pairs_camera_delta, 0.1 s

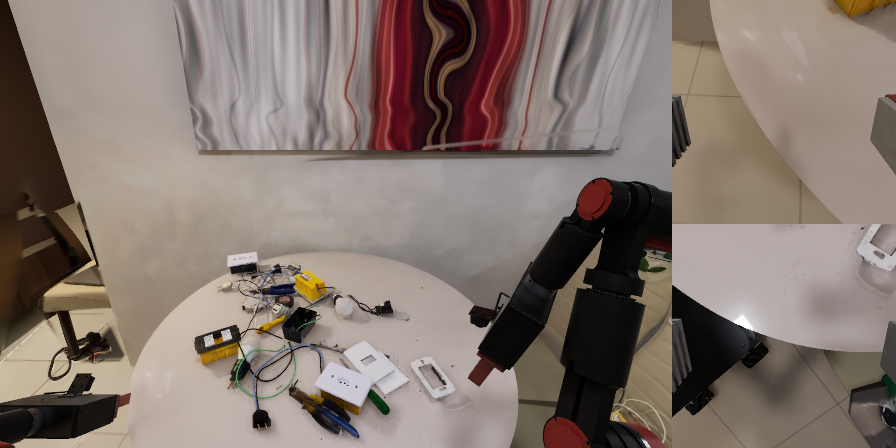R 238 218 509, -20 83 52, 64 -29 71, 70. L -452 343 625, 1 31 95, 100 0 -1, 70. Base. Head 0 23. Camera 690, 0 -92 -39

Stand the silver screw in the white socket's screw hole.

R: rotation rx=+0.0 ry=+0.1 rz=+0.1 | L: rotation rx=+0.0 ry=+0.0 rz=-0.1 | base forward=+10 left=-2 turn_left=+0.4
